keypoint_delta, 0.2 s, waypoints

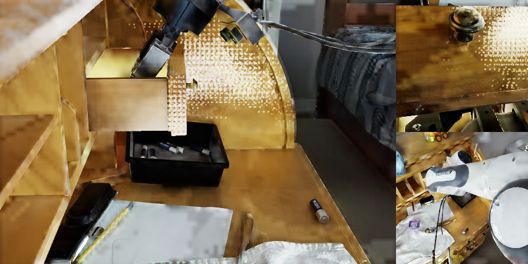R -96 201 649, -55 81 -19, 14 -14 -98, 13. Camera 396, 0 37 93, 100 0 0

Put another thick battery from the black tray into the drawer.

R492493503493494495492499515
